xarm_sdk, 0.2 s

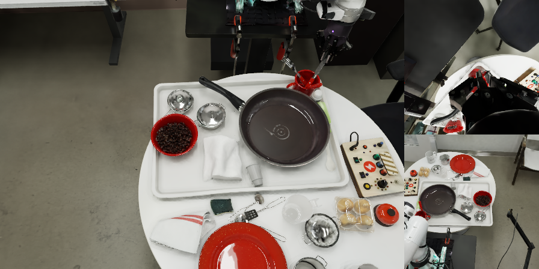R 286 192 130, 16 -3 -99, 74 67 10, 17. Camera 1022 -256 980, -46 0 -89, 1 100 -1
arm.set_servo_cartesian([285.7, 192.4, 130.1, 174.0, 7.3, 131.4])
arm.set_gripper_position(159)

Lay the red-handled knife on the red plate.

arm.set_servo_cartesian([278.3, 197.2, 145.7, 174.2, 7.4, 131.3])
arm.set_gripper_position(4)
